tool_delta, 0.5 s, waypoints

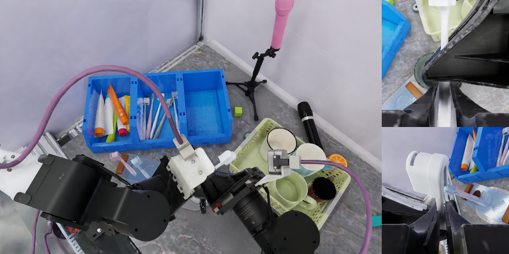R 25 473 147, -55 4 84, 53 79 30, 6. L 9 486 127, 75 49 45, 51 2 -86, 10. Camera 767, 0 89 46, 100 0 0

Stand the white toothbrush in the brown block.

R500501499499499500494 L499500500499500500513
